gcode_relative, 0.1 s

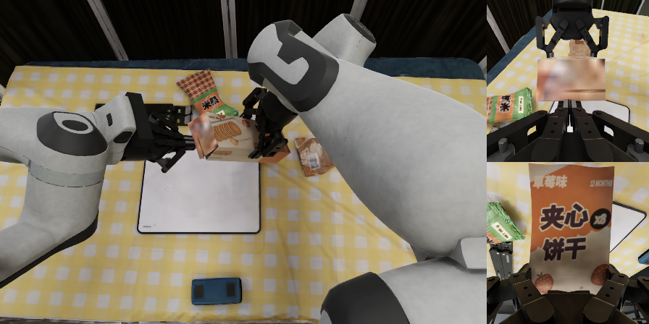R 545 -30 155, -21 54 -82, -94 -35 1, 76. L 505 86 208, 28 -70 -65, -93 -37 -1, 1. Camera 207 -50 858, 37 3 -93, 4 -100 -2

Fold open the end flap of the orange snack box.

T1 G91 G1 X0.0 Y0.0 Z0.0 A0.0 B0.0 C0.0 S36.4
T2 G91 G1 X-0.9 Y2.0 Z5.8 A0.0 B0.0 C0.0 S0.2
